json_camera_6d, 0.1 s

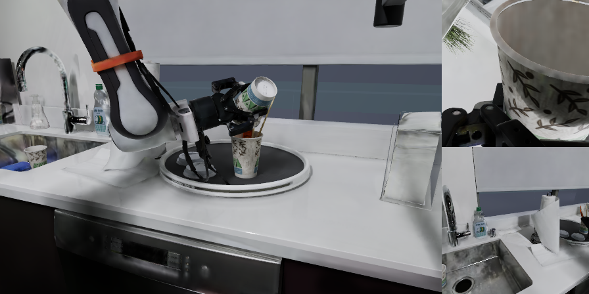R 92 -117 696, 95 -28 14, -32 -87 38, 69. Camera 310, 0 -96 -27
{"arm": {"position": [0.092, -0.117, 0.696], "rotation": [-0.015, 0.403, 0.915, -0.315, -0.870, 0.378], "gripper": 0.069}}

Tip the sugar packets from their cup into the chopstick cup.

{"arm": {"position": [0.094, -0.115, 0.700], "rotation": [0.002, 0.419, 0.908, -0.324, -0.859, 0.397], "gripper": 0.058}}
